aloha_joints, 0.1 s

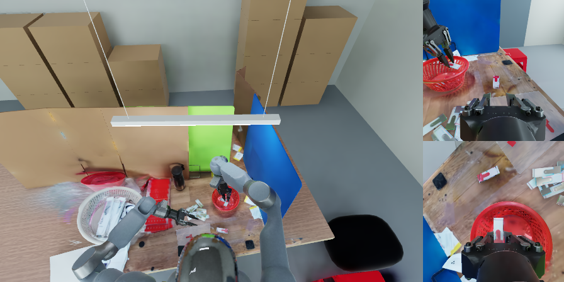R joints 30 88 -93 43 19 27 -81, 557 -83 77, -19 -20 -96, 42 87 -27, 21. L joints 29 -39 18 -83 -31 -4 69, 410 93 90, -8 -88 -47, -100 9 0, 33. Camera -73 -11 1296, 68 3 -73, 4 -100 0
[0.505, -0.673, 0.311, -1.442, -0.542, -0.061, 1.205, 0.32, 0.524, 1.539, -1.620, 0.757, 0.328, 0.463, -1.419, 0.20]

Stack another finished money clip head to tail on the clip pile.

[0.505, -0.673, 0.311, -1.442, -0.542, -0.061, 1.205, 0.33, 0.612, 1.534, -1.632, 0.883, 0.312, 0.492, -1.489, 0.00]
